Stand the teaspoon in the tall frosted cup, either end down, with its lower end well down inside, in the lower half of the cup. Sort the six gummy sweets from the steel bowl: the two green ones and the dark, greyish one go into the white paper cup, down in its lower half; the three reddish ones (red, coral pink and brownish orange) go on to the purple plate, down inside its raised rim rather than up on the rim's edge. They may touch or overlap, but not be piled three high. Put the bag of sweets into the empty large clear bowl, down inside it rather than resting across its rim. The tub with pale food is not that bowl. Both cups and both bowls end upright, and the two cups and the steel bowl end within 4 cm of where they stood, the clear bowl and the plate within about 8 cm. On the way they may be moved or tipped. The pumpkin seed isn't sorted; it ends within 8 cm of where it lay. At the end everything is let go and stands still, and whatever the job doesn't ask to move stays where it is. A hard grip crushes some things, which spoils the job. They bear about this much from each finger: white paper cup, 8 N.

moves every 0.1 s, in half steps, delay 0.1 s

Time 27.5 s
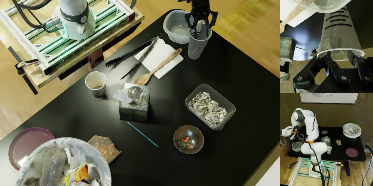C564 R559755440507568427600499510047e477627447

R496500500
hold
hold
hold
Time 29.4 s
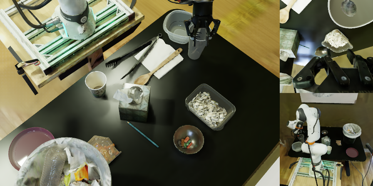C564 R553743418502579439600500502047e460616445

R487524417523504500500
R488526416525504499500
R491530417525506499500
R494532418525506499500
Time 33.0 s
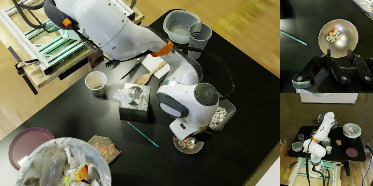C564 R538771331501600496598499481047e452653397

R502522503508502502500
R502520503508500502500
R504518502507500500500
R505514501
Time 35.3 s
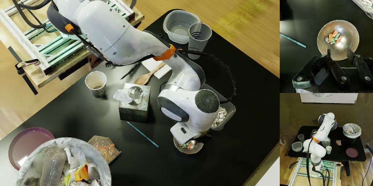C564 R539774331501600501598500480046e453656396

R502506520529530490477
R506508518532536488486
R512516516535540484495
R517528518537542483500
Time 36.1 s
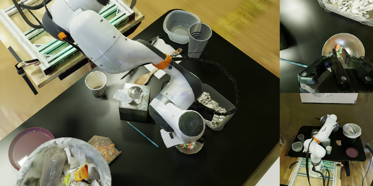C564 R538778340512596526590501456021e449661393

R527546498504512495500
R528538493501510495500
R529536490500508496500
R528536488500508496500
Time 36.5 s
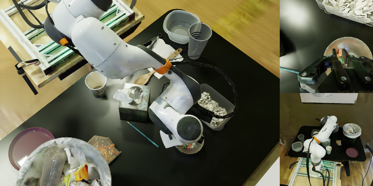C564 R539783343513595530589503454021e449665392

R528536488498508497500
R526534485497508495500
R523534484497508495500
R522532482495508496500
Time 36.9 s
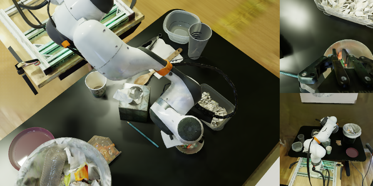C564 R540785344513594531589503454021e450666392

R519532482496508498500
R519532482496508498500
R519532482496508498500
R518534483496508498500
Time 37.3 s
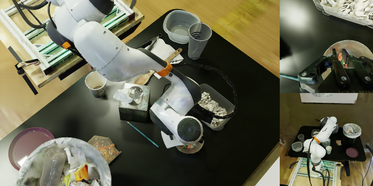C564 R540787345514594531588502453021e450668391

R518534483496508498500
R518534483495508499500
R518536483495508499500
R518532483495508499500
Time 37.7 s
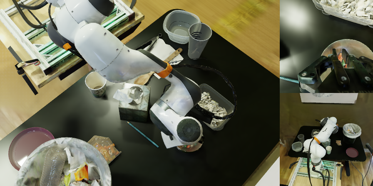C564 R541789345514594531588502453021e450668391

R518528483495508499500
R517524481495508499500
R514524480495508499500
R514522480495508499500
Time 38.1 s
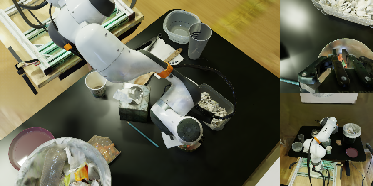C564 R541789345514594531588502453021e450669391

R514522480496506500500
R512520484497506499500
R509516488
R507510492
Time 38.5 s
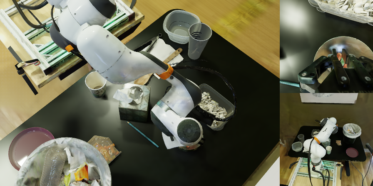C564 R542791344516594530587501451021e451671391

R501504495
R498502497
R496500500
R497500502
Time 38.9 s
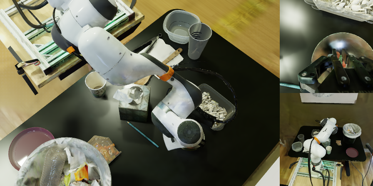C564 R543792343517594529586500450021e452672391

R495500503
R495500503
R498500504
R498500504
R498500504
R498500504
R498500504
R498500504
R498500504
R498500504
R498500504
R498500504
R498500504500498500479
R498500504500498500479
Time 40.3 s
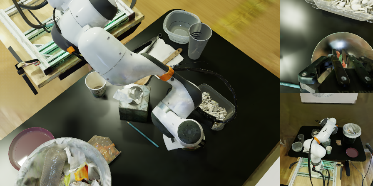C564 R543792342516594529587500450020e452672391

R498500504500500500481
R498498501500500500488
R498498501500500500488
R498498501500500500488
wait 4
R494474494
R490452487
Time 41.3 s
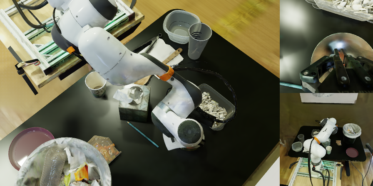C564 R543793343516595529587500450012e452672391

R486428476493500504490
R484408468486500508490
R483404463474500515490
R481410463466500522490
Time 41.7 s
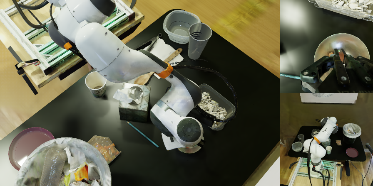C564 R541786339515596525587499450012e451667392

R480422461458500527490
R483432459453500527490
R494450469464500518490
R500464479477500511490
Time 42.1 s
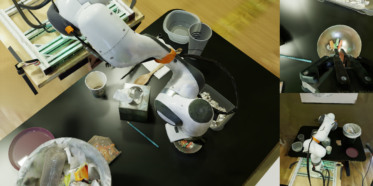C564 R538777335503600508587502451012e453657396

R503476485486500504490
R502484483491500501490
R504488484492502498490
R510486485494500497490
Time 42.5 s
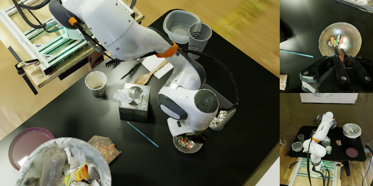C564 R537775334499600503587503451012e455653398

R510486489
R510488497
R506492499
hold
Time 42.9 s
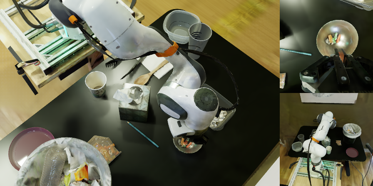C564 R538773332500600500587500451012e455653399

hold
R498504501
R500504500
hold
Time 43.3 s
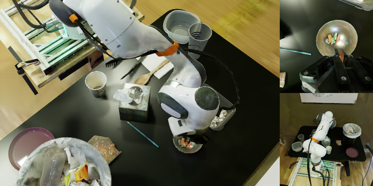C564 R538773332499600500587500451012e456652399

hold
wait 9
R479490503
R454480504
R428468507500496500490
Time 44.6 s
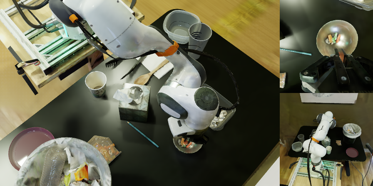C564 R537773332500600500587500450012e455651399

R408458512500492500490
R396452521500490500490
R393450527501490502490
R391456531501490502490
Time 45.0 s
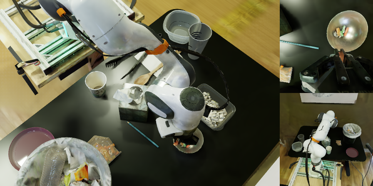C564 R527769331500600500587500451012e448646400

R391460536501490502490
R391464536500490500490
R391468536500490500490
R391470536498488501490
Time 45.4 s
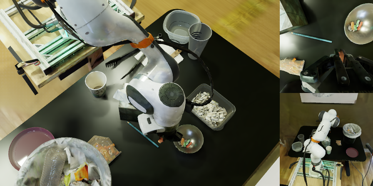C564 R510765333501600501588500453012e439636404

R393470535499488503490
R395472534499488503490
R396472533498490501490
R396474533498490501490
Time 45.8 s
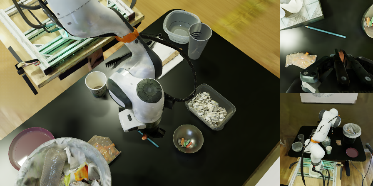C564 R496763335500600501590500456012e433629409

R395476531498490501490
R395478531498488501490
R396478528498488501490
R398480527498488501490
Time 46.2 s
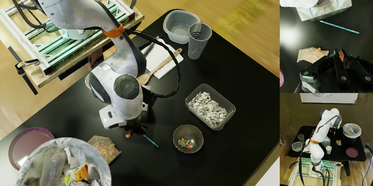C564 R482762337500600501591500458012e428625413

R399482526498490501490
R401484525498490501490
R400486523498490501490
R401488521498488501490
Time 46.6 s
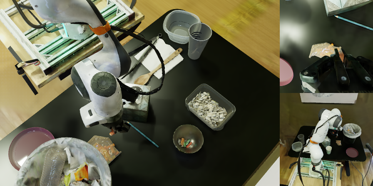C564 R467761339500600501592500460012e423621417

R400488519498488501490
R401490516498488501490
R401492516498488501490
R400496512498490501490
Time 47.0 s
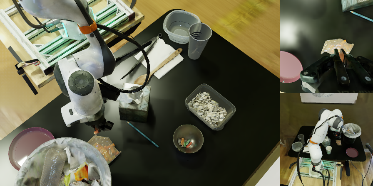C564 R453761340501600501593500463012e418619421

R399498510499490503490
R400502507499490503490
R401504505498488501490
R403506501498488501490
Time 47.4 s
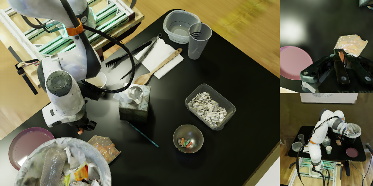C564 R438763340500600501594500465012e414618423

R404510498498488501490
R406514494498490501490
R411520490498488501490
R414528483500488500490
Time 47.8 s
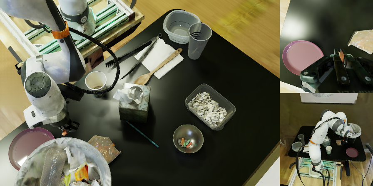C564 R423764340500600500595500468012e410618423

R414534476500488500490
R415540466500488500490
R417546456498488501490
R421552449498486501490
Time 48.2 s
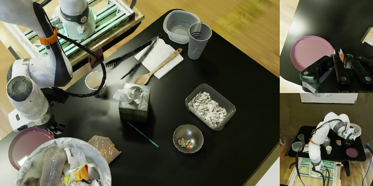C564 R410768338500600501595500470012e406621421

R425558442498486501490
R432564435500486500490
R437566432498486501490
R455554443499488503490
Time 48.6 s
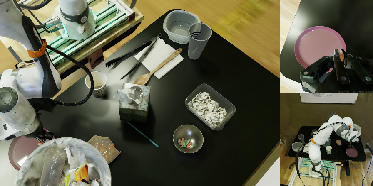C564 R400774332501600500596499472012e400627416

R464552449499488503490
R470548457499490503490
R472546461499490503490
R476538467500490504490
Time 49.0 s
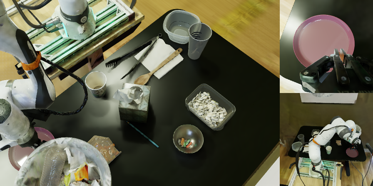C564 R395781327502600500597498474011e396634410

R482536473500490504490
R488534479500490504490
R492530482500490504490
R491528484500492504490
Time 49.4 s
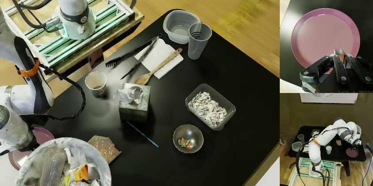C564 R394786325502600501597498475011e394639407

R491528484499492505490
R489528485499492505490
R490528487499492505490
R491520489499492505490
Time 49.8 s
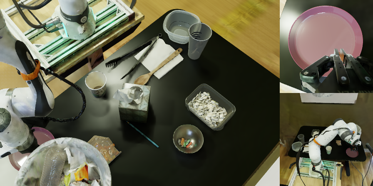C564 R394789324502600501597498475011e394641406

R493514488499492505490
R493508488499492505514
R493506488499492505514
R491506489500494504514
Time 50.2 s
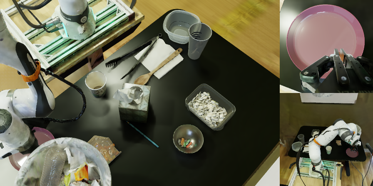C564 R394790324502600500597498475015e394642405

R491506489500494504507
R492506491500494504500
R495506496
R499504498
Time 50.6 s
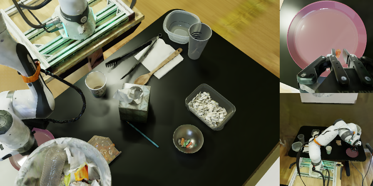C564 R393791323500600500598500478026e394642405

hold
hold
R499496503
R498498504
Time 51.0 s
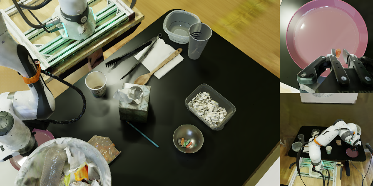C564 R393791323500600500598500479026e394643404

R499498503
R499498503
R499498503
R499498503
R499498503
R499498503
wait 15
R506468506499498498507
R508440509502496499507
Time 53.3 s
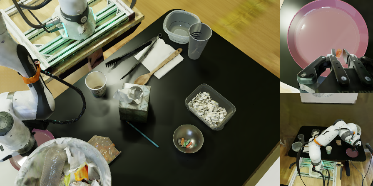C564 R392791323499600500598501479026e395642405

R526408533505484497505
R543384558507472496500
R568378576511462496500
R582378589511456496500
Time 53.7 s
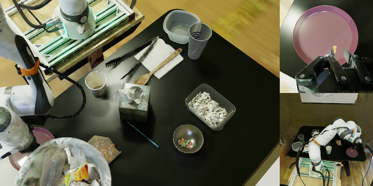C564 R395780324499600503599501486033e396635409

R586394584511458496500
R585412575510460497500
R580430562508464498500
R577442552508468498500
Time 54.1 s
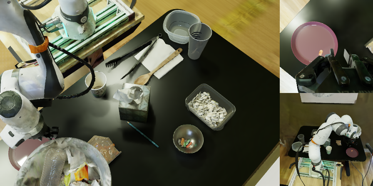C564 R408764334498600508600501505033e403624419

R578450543507470496500
R581454536507470496500
R586458529507468496500
R591460526508468498500
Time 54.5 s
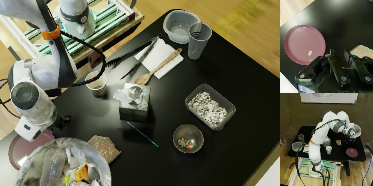C564 R420756340497599513598501522033e409618424

R594464522508468498500
R595468516506470499500
R597472511506470499500
R596474506507470496500
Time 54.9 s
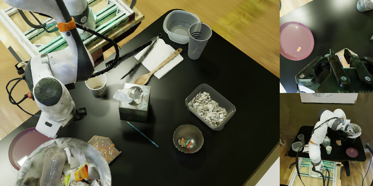C564 R432752343493598516594501534033e414616426

R598476501507470496500
R597480496507470496500
R600484493508470498500
R601490490508470498500
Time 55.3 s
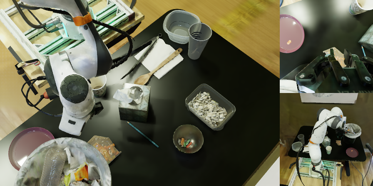C564 R447748345489598518588501548033e419616425

R603496486508468498500
R603504482508468498500
R602510480508468498500
R603512477509468499500
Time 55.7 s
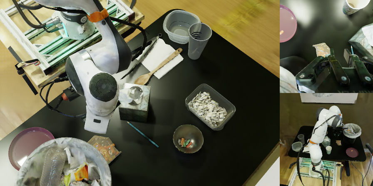C564 R460746346485597520582501558033e422617423

R604516476509468499500
R606518475509468499500
R608520474509470499500
R607524473509470499500
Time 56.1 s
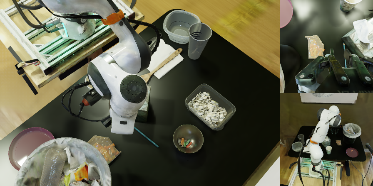C564 R475746345479596520571501570033e428622416

R607526473509470499500
R606530471509468499500
R604534472509468499500
R604536472510468501500
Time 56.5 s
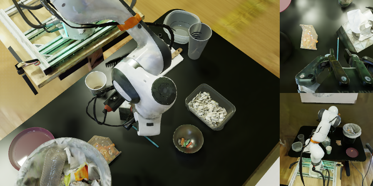C564 R487747344475595520562500578033e433628410

R603540470508470502500
R605544469508470502500
R605548469508470502500
R603552470508468502500
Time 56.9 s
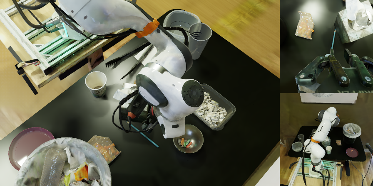C564 R501750343469593518551500586032e441636404

R600556469509468504500
R600558469507470505500
R598564470507470505500
R598568470506470503500
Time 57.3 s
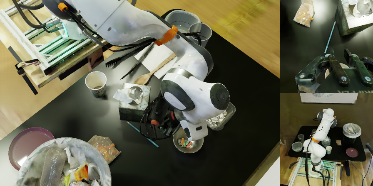C564 R516755341463592515537499593032e454648401

R597574471506470503500
R593578473507470505500
R568564477506476503500
R561566478504478502500
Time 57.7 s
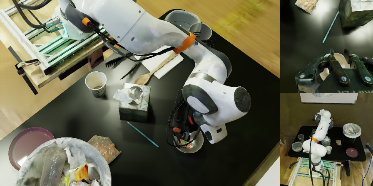C564 R526761340459590512525498597032e465660401

R552564479504480502500
R548560479504480502500
R540552481503484501500
R538550485503486501500
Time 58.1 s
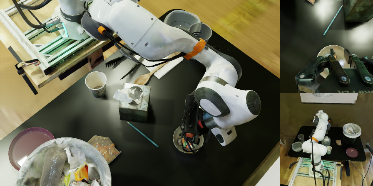C564 R533766339456589510517498598032e473671403

R531546486503488501500
R529544486502488499500
R527542487502488499500e548612544
R523542489500488500500
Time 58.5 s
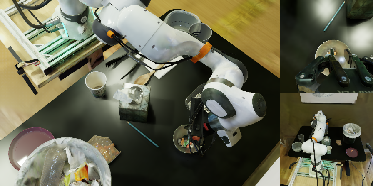C564 R537769338454588509513497599032e479681406

R522540490500488500500
R522542490500488500500
R520538491500490500500
R514532492502492499500
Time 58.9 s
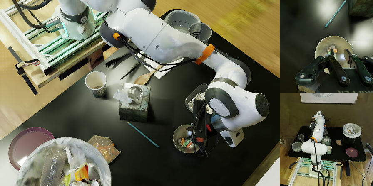C564 R539772337453588506509498600032e483690410

R514526496503494498500
R514524496505494497500
R513524499505496497500
R512522497505496497500
